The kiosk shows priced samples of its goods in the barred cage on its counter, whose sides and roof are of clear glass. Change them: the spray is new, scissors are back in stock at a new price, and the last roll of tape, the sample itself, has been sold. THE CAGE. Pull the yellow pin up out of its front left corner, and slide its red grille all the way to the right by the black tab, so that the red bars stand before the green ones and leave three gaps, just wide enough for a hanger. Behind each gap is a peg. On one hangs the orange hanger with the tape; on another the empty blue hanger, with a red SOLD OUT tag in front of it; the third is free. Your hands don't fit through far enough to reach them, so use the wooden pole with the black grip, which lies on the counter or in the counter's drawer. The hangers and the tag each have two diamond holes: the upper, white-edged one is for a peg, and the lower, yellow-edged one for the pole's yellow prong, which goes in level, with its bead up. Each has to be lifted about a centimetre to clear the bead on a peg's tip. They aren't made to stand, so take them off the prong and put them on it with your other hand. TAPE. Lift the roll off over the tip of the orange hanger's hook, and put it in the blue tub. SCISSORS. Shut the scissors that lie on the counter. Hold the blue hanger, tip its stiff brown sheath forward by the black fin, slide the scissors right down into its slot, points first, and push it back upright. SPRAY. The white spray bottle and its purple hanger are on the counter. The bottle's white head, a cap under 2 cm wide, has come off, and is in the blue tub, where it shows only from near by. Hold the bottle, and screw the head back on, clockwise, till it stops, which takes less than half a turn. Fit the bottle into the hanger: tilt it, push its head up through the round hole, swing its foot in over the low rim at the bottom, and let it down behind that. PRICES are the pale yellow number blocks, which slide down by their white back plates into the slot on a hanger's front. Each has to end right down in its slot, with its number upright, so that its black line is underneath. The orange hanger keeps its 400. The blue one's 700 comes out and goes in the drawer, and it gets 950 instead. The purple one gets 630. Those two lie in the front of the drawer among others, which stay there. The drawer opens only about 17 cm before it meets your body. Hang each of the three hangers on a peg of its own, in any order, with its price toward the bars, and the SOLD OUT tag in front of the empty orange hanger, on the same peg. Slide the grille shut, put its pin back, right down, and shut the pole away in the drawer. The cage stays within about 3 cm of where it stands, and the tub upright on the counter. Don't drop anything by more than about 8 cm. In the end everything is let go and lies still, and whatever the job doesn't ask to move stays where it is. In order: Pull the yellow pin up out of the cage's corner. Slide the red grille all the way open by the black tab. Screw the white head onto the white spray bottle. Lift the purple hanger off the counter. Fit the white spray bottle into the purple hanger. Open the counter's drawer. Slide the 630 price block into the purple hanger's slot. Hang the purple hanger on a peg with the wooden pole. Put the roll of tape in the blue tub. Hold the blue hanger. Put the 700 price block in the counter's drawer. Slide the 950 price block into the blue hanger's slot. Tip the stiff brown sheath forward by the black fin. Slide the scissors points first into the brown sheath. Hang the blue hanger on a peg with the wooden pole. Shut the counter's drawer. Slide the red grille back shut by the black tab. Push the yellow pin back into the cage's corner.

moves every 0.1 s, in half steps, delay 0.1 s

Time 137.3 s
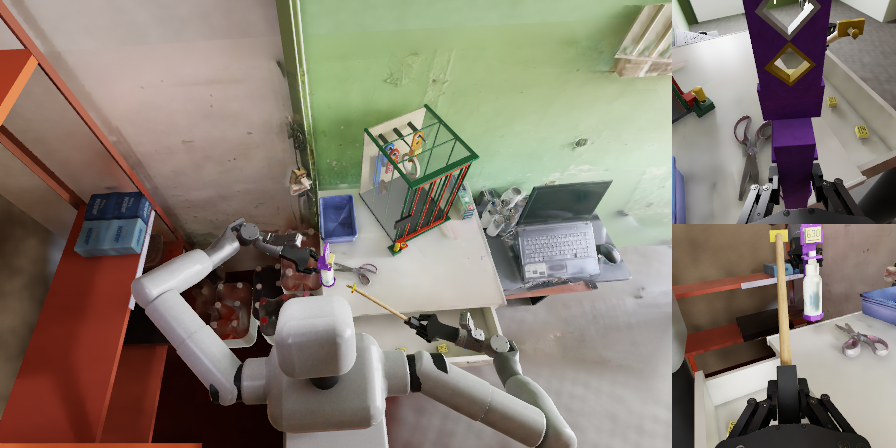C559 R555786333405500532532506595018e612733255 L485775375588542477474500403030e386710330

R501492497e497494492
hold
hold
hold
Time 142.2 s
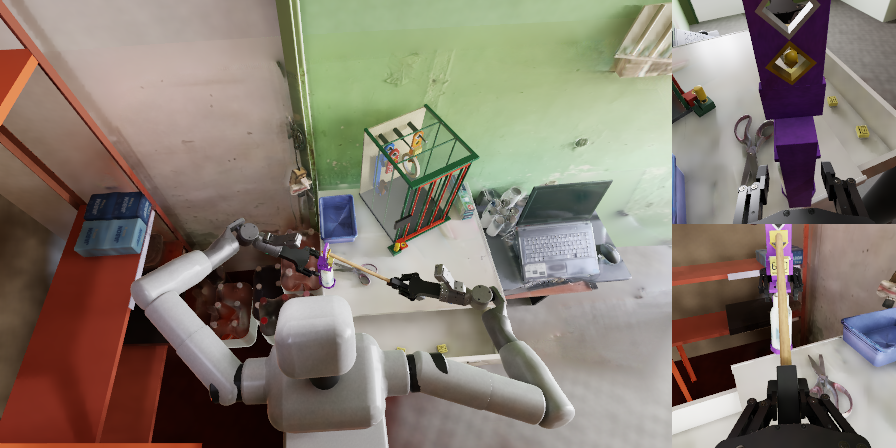C559 R540770360405514527527500596018e617735269 L484775374588542477474500403051e385712330

L487494504
L485494507
L487496506
L487496506
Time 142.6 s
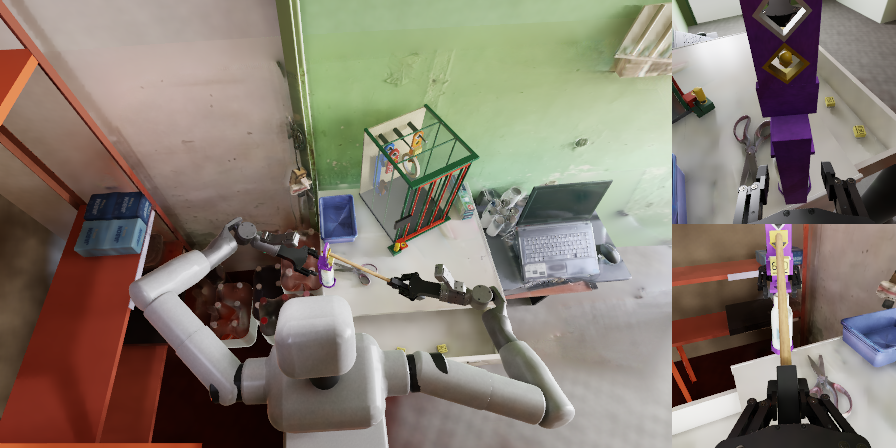C559 R540770360405513527527500596018e617735269 L483774375588542476474500403051e384712329

L491498505
L492498507e492512496
L489498506e492514496
L489496506
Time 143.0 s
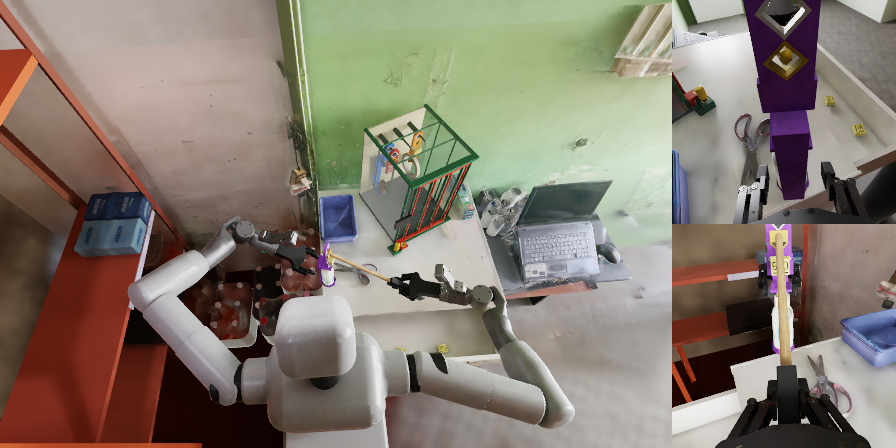C559 R541770360405513527527500596018e617735269 L481773375588542476474500403051e384712328

L491498505
L491498505
L489496506
L489496506
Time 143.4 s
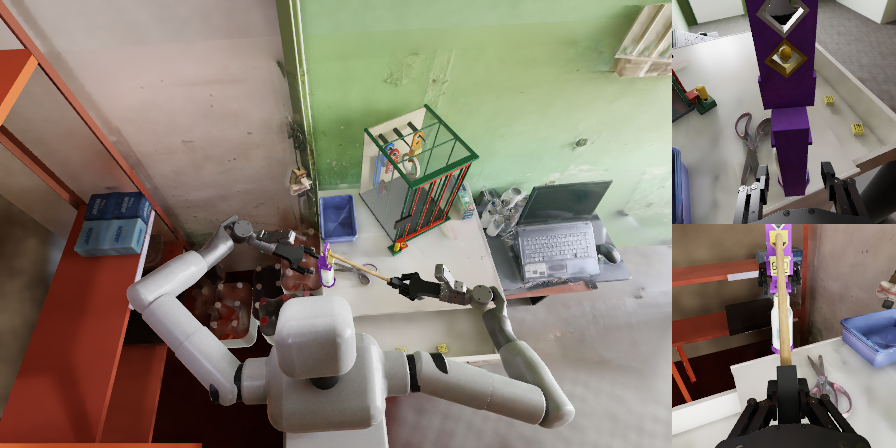C559 R541770360405513527527500596018e617735269 L480773375588542476474500403051e383713328

L489494506
L489494506
L492496507
L496498506
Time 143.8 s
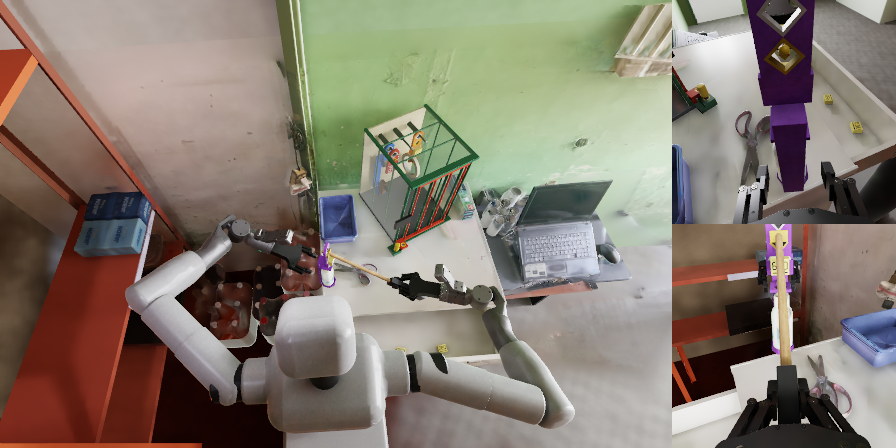C559 R541770360405513527527500596018e617735269 L478772376588542476474500403051e383713327

L497498503
L499498503
hold
hold
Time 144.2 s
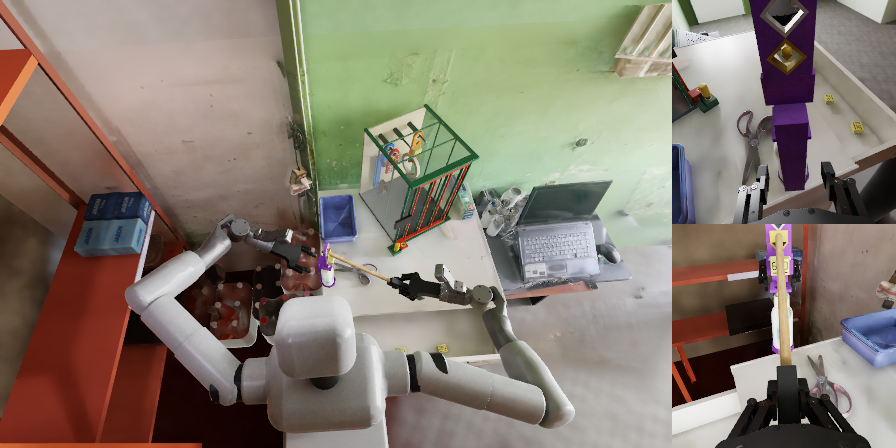C559 R540770360405513527527500596018e617735269 L478772376588542477474500403051e382713327

hold
hold
R511496501500504500490
R523492501500506500490
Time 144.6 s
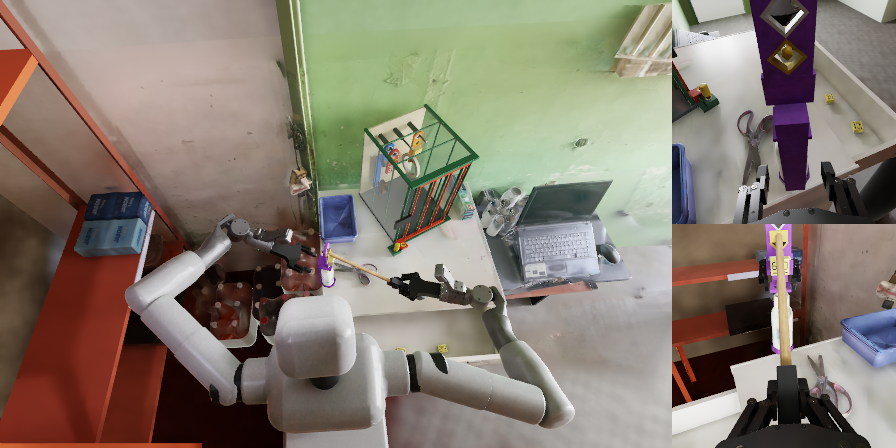C559 R541770360405513527527500596018e617735268 L478772376588542477474500403051e382713327

R519496500
R519498500500506500490
R525496500500508500490
R529496499499510498490
